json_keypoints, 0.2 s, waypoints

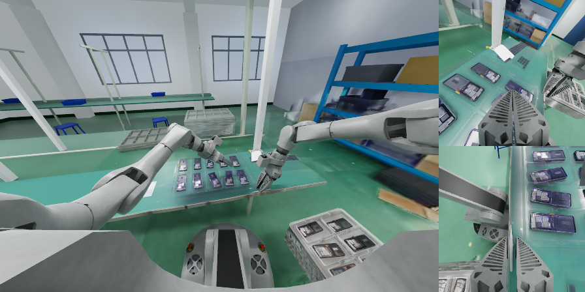R 249 -189 23, -10 33 -94, 98 21 -3, 22. L 372 -35 93, 25 -67 -69, -75 -59 30, 0. Base. Camera -237 22 586, 86 2 -51, 1 -100 -2
{"right": {"points": [260.7, -227.6, 135.5, 228.3, -193.1, 23.2, 269.5, -184.0, 22.1]}, "left": {"points": [341.4, 45.5, 176.4, 364.2, -41.3, 96.1, 379.2, -29.5, 90.2]}, "base": [0.0, 0.0, 0.000]}

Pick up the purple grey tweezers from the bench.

{"right": {"points": [262.8, -227.2, 135.5, 230.3, -192.7, 23.2, 272.2, -183.6, 22.1]}, "left": {"points": [341.4, 45.5, 176.2, 364.2, -41.2, 95.9, 379.2, -29.4, 89.9]}}
